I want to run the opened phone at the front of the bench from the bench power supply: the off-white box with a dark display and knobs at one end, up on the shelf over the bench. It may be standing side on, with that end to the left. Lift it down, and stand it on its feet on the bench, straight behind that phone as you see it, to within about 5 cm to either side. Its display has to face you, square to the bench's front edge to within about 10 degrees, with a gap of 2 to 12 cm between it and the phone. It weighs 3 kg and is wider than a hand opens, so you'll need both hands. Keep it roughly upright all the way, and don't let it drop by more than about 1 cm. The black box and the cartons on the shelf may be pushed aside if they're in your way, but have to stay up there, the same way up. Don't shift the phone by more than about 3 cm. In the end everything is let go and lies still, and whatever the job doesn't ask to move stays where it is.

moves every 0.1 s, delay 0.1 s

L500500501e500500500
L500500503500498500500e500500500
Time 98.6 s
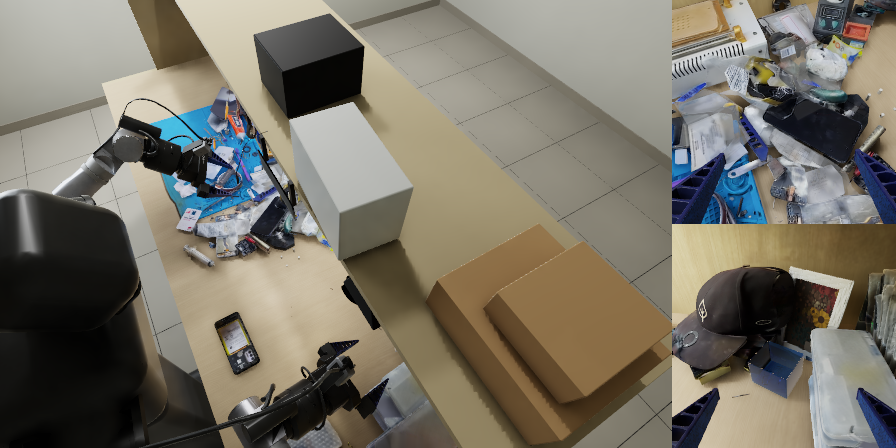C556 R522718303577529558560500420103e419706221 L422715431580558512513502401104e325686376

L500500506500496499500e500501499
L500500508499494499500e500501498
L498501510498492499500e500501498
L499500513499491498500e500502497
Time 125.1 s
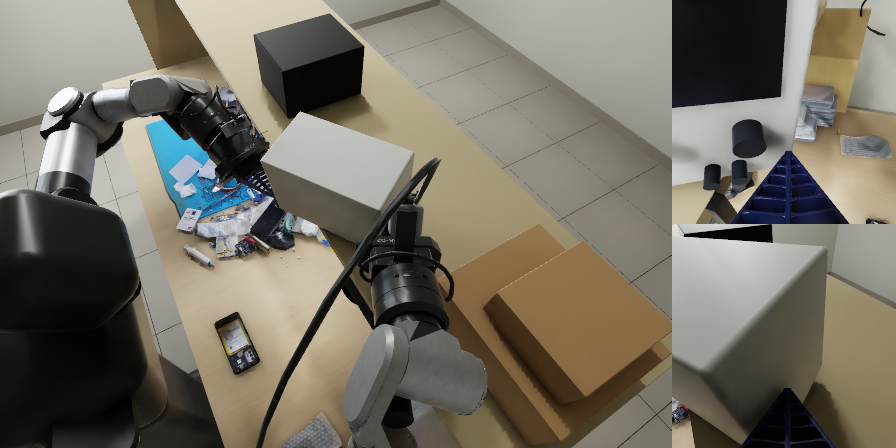C556 R524629340501531595600499499000e491639229 L470646363570532436432499426000e359641413

R491501507500497500500 L499496494
R490501507500497501500 L500497495
R490501506500497501500 L501497497
R490501505500497501500 L501497498
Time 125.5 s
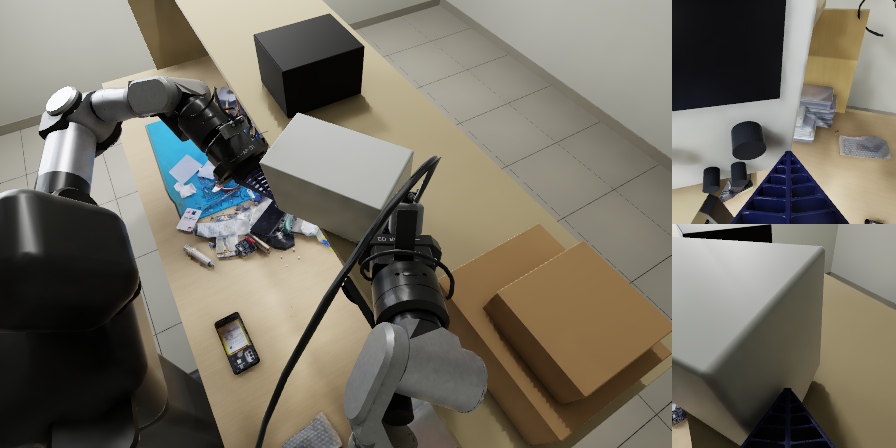C556 R524629340501531595600499499000e491639230 L469646362570532436432499426000e359641413

R489501505500497500500 L500497498
R489501505500497500500 L500497498
R489501505500497500500 L501497498
R489501505500496501500 L501497498
R489501505500496501500 L501497498
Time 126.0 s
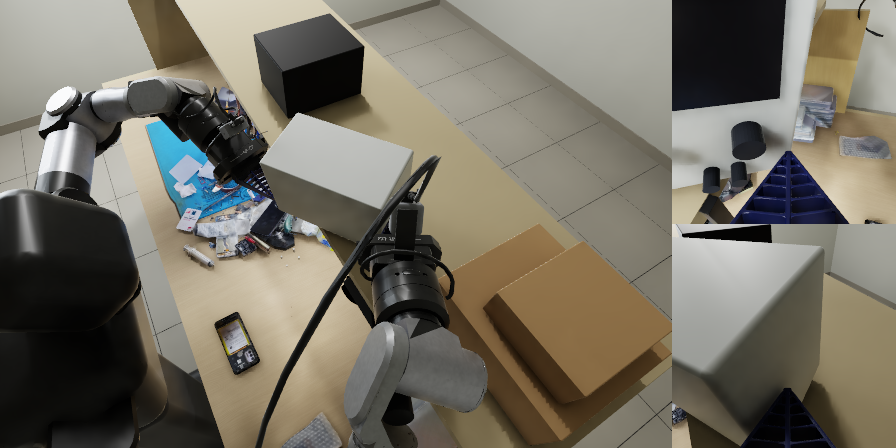C556 R524629341501531595600499499000e491639230 L469646361570532436433499426000e359641413

R489501505500497501500 L501497498
R489501505 L500497498
R489501505500497500500 L500497498
R489501505500497500500 L501497498
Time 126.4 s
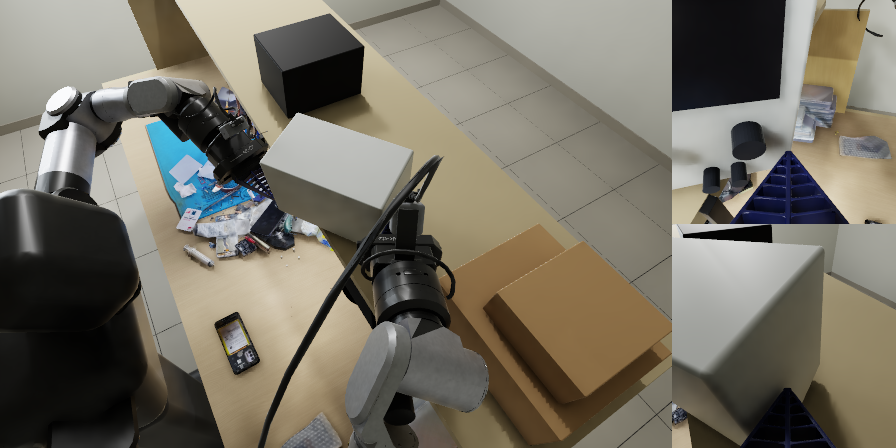C556 R524629341501531595600500499000e491639230 L469646361570532436433499426000e358641413

R489501504500497500500 L501497498
R489501504500497500500 L501497498
R494501501500497501500 L498497503500499499500
R498501497500497501500 L495496508
R504500493 L493498512500498500500
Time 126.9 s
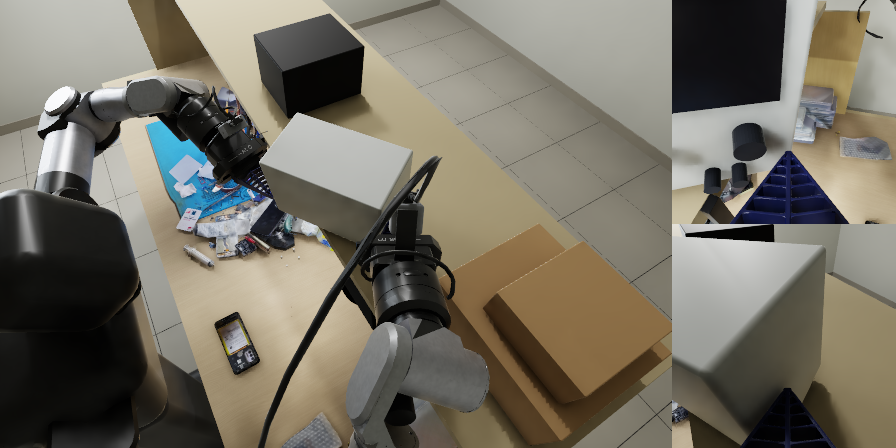C556 R524629340499531595600500501000e491639230 L469645362570531436433500426000e357640412

R509499491 L493500514500497500500
R507499495 L495500508
R501500496 L500500508
R498500495 L504500511500499500500
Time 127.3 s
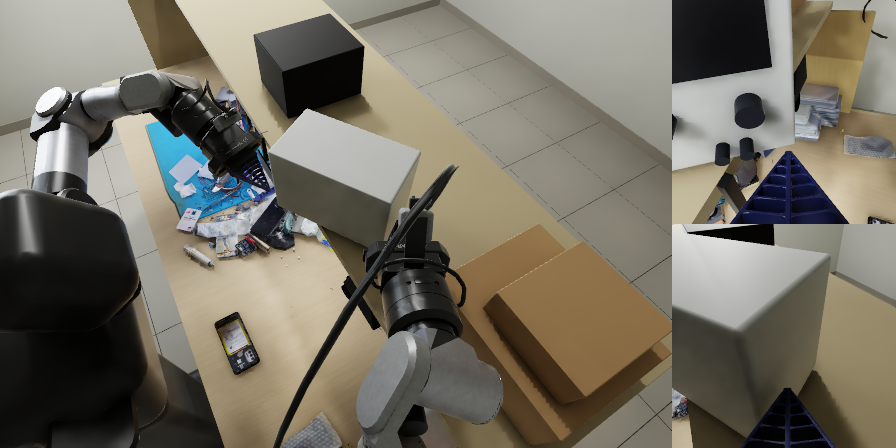C556 R526629338498531595600500502000e491639230 L467645366572531438435500424000e354640412

R498500494 L506499514
R497500494 L506500513
R498500495 L506499512
R498501495 L506499512
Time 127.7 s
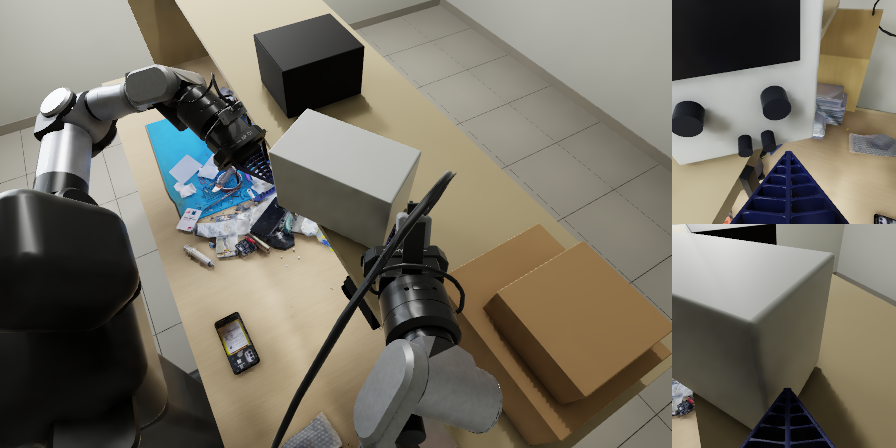C556 R525629336498530595600500502000e490639228 L469644371573531439436500424000e356641412

R497501495500501500500 L507500513500499500500
R497500494 L507500513
R496500495 L507499513
R497500496 L506499511
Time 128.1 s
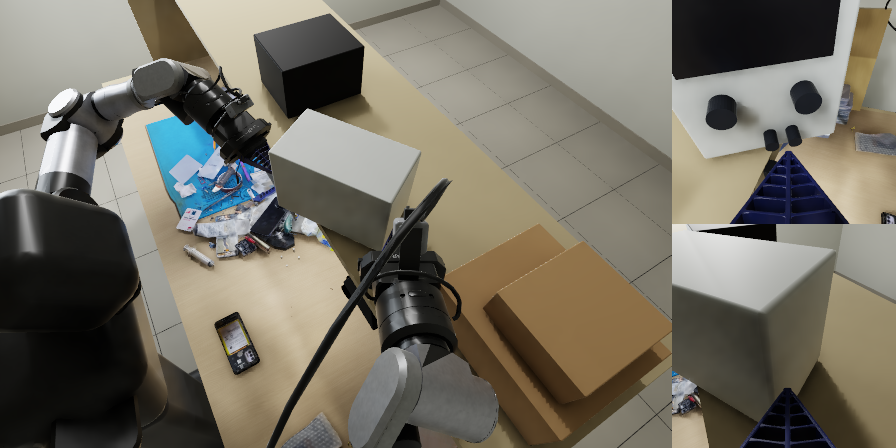C556 R524629333499531595600500501000e489639226 L471644376573531439436500423000e359642413

R497500495 L506500511499499500500
R497500494 L507500512
R497500495500501500500 L508500513
R497500495 L508499513500499500500
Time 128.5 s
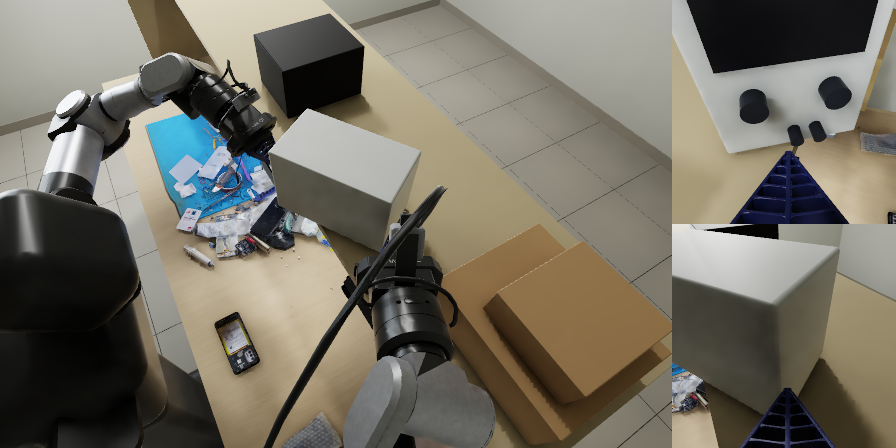C556 R523629331499531595600500501000e488639223 L474644381574531440437500423000e362643413

R497500495 L506500512
R497500495 L506500511
R497500496 L507500512
R497500495 L508499513500499500500
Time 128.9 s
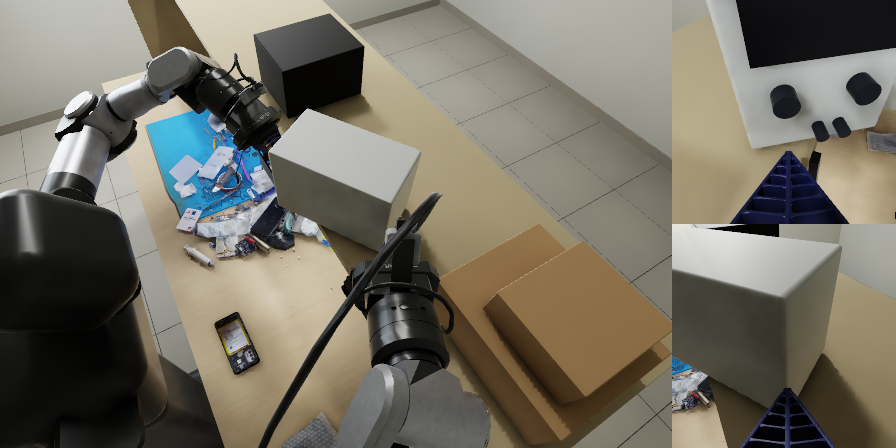C556 R521629329500531595600500500000e487639221 L477644386574531440437500422000e366644414

R497500495500501500500 L508499513
R497500496 L506500510
R493500498 L508500509
R491501499500501500500 L511500508500499500500
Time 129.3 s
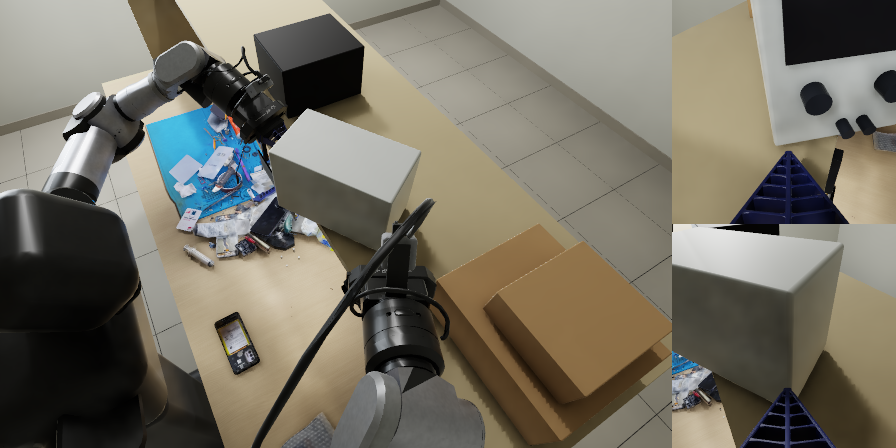C556 R520629328500531595600500500000e486639218 L479644391574531441438500421000e371645414

R489501500 L513500508
R489501500 L513500508
R493500500 L508500505
R492500502500501499500 L507499499
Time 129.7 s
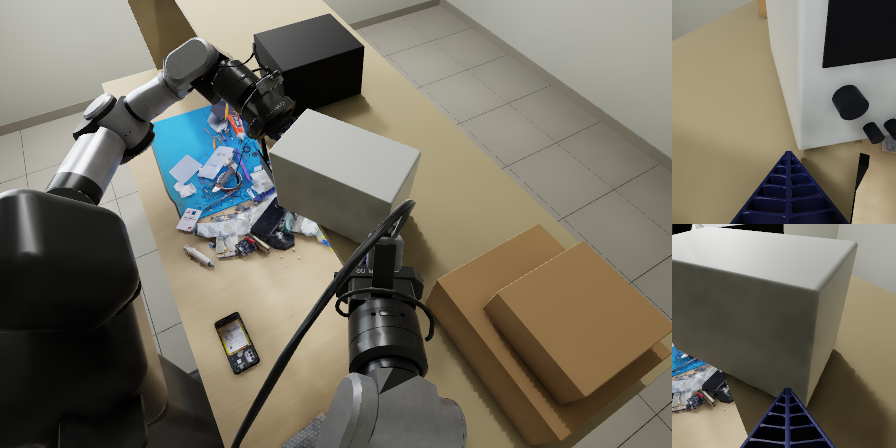C556 R516629327501531595600500499000e485638215 L484644394575531442439500421000e376645413

R490501505 L509500496
R488501507 L510500495
R489501506500501500500 L509500495
R490501506 L508500495
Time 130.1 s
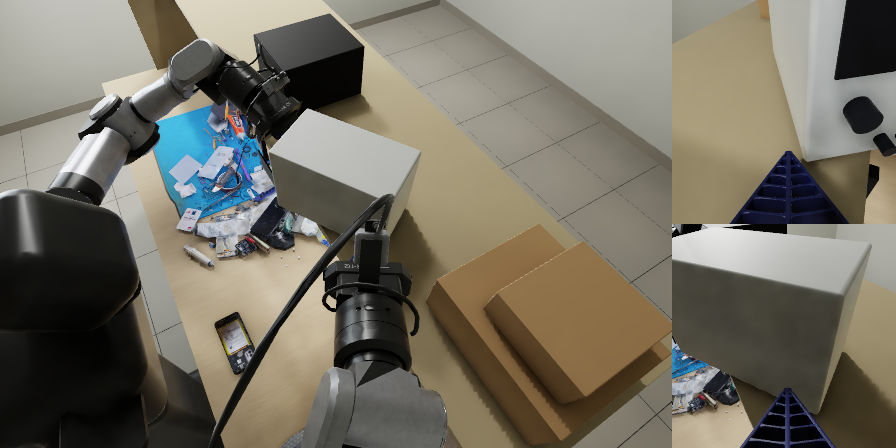C556 R512629329502531595600500497000e484638214 L487644393575531442439500421000e379646413

R492501504 L506500497
R493502504 L505500497
R494500504 L505501497
R494500505 L506501496
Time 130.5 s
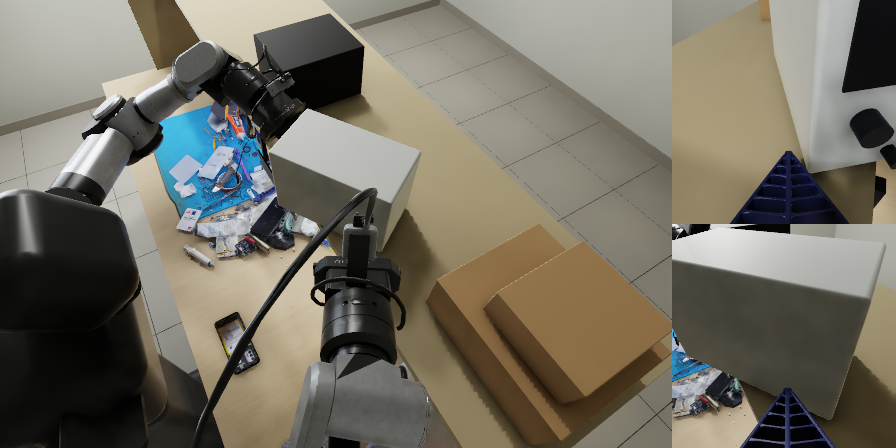C556 R509629331503531595600500497000e484637214 L490644392575531442439500421000e381646413

R494500504 L505500496
R494500504500501499500 L505500497
R495500503 L504500498
R495500503 L504500498
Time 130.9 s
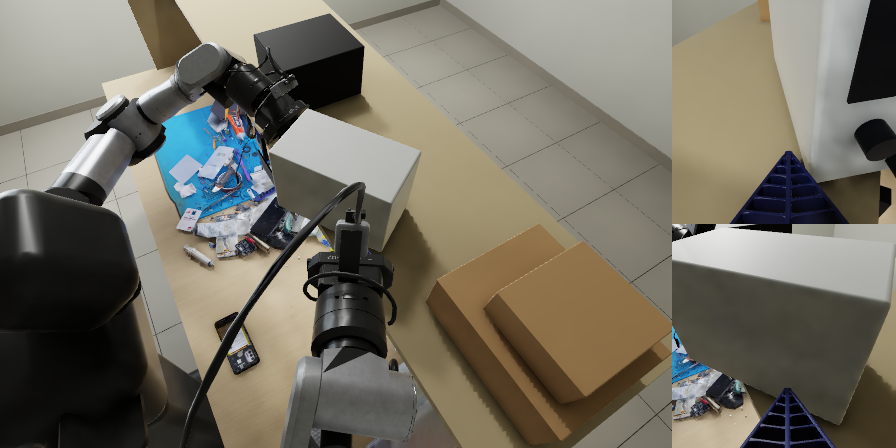C556 R506630333504531595600500496000e484637214 L491644390575531442439500421000e383646412

R495500503 L504500498
R495500503 L504501497
R496500503 L504501497
R496500503 L504500497
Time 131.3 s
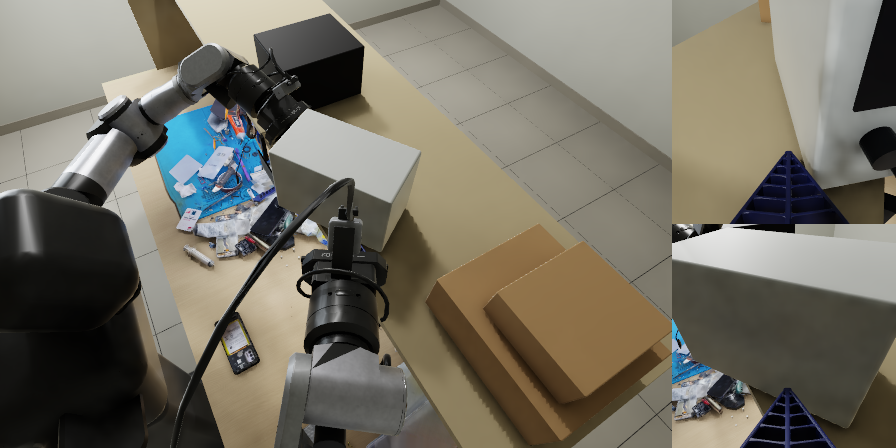C556 R505630334504531595600500496000e484636214 L493644390575531442439500421000e384646412

R496499503 L503500498
R499499504 L501500496
R501500505 L499500495
R502500505 L497501494500502500500
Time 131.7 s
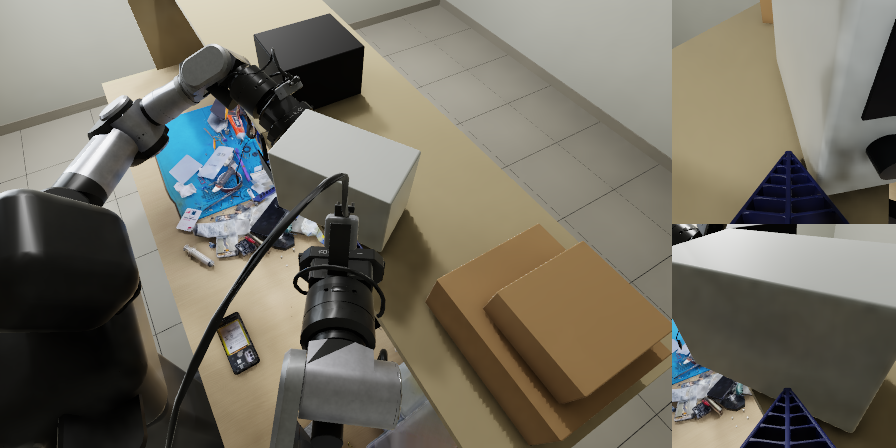C556 R504630335504531595600500496000e484636215 L494644389576531442439500420000e384646412

R502500504 L497501493
R501500503 L498501493
L499501494
L499501496
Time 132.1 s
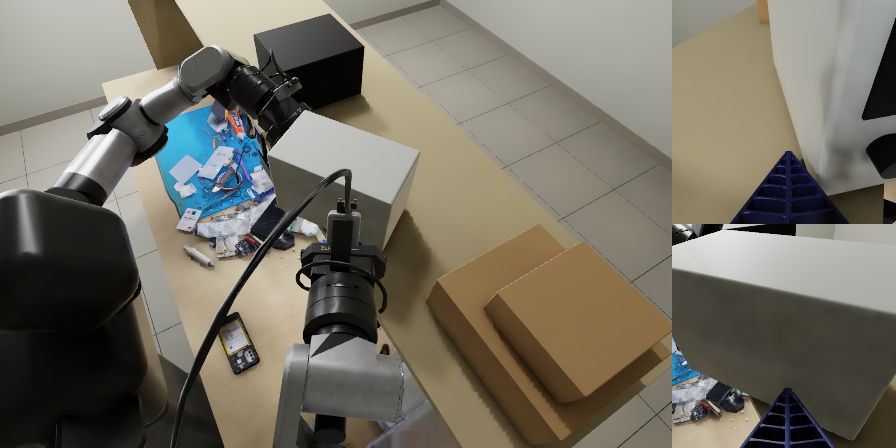C556 R504630336504531595600500496000e485636216 L493644388575531442439500421000e384646412

L499501497
L499501497
L499501497
L499501497
L500500498
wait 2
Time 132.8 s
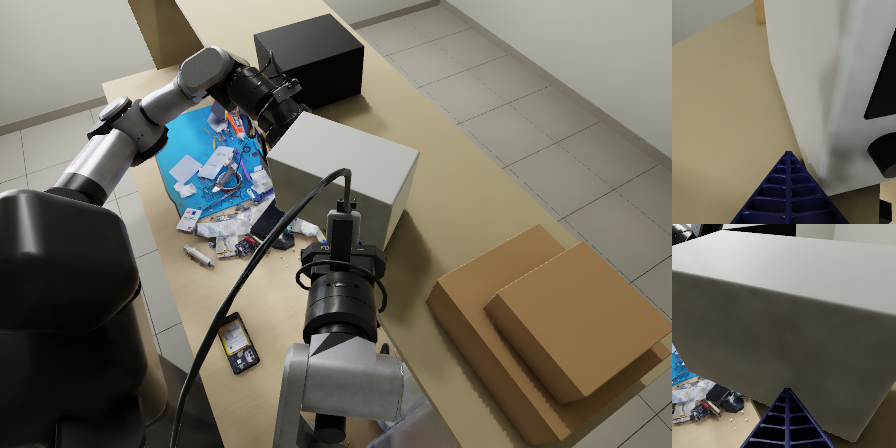C556 R504630336504531595600499496000e485636216 L493644387574531441438500422000e384646412

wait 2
R501500501 L499500498
R502500502 L497500496
R503500502 L496500496
R503500502 L496500496
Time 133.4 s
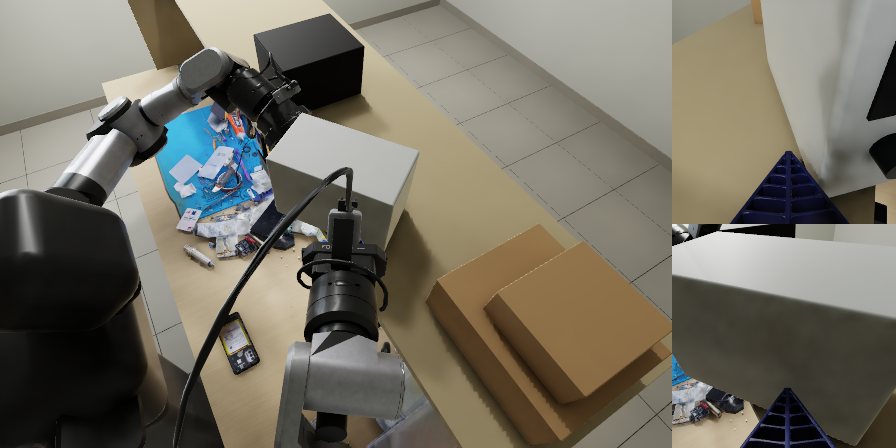C556 R505630337504531595600500496000e485636217 L492644386574531441438500422000e383646412

R504500502 L496500496
R504500502 L495500496
R503500501 L495500497
R503500501 L494500498500501500500
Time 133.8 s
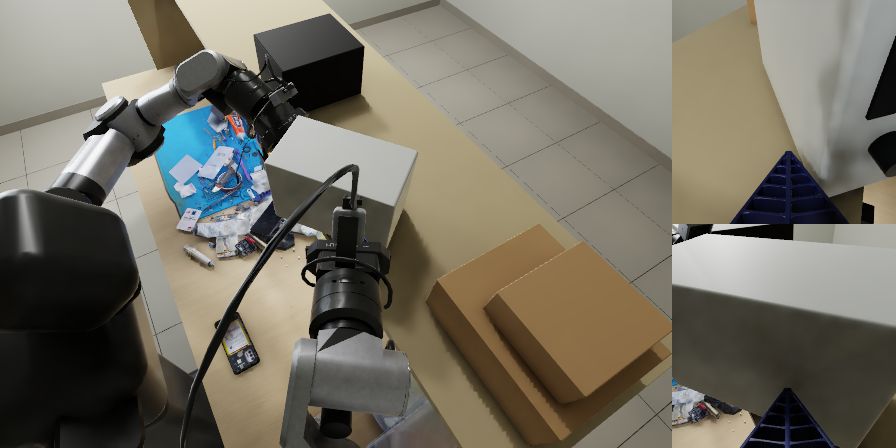C556 R506630338504531595600500496000e486637218 L491644384574531441438500422000e381647413

R504501501 L494500498
R504501501 L494500498500501500500
R504500501 L494500498
R503500501 L494500498501502500500
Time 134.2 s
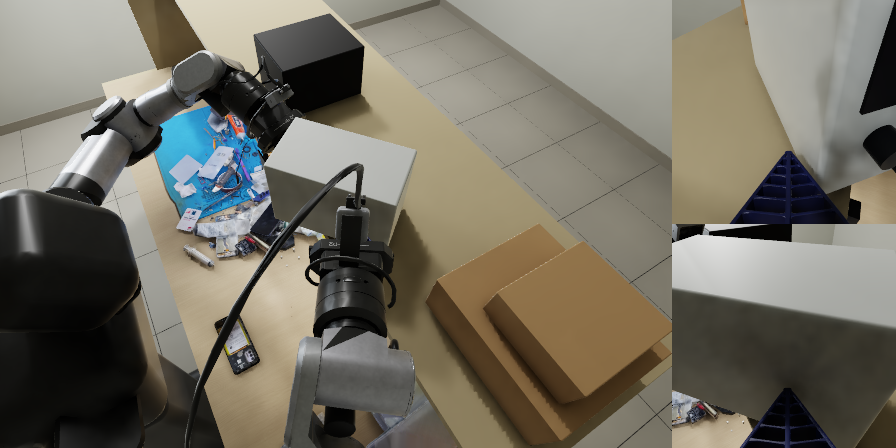C556 R507630338504531595600499496000e486637219 L489644383573531439437499423000e380647413

R503500502 L494500498
R504500502 L495499497
R504500502 L494499497500501500500
R503501502 L494499497
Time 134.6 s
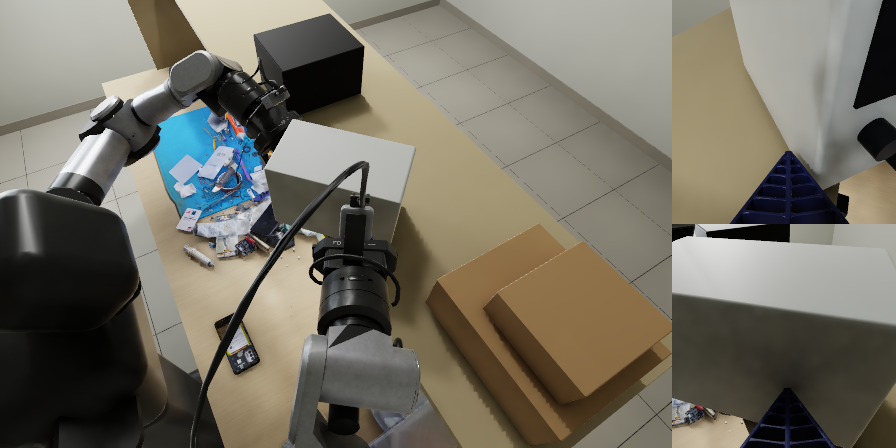C556 R509629338504531595600500496000e487637220 L487644382572531438435500424000e378647413

R503501502 L494500497500502500500
R503501502 L494500497
R503500502 L495500497
R503500503 L495500497501501500500
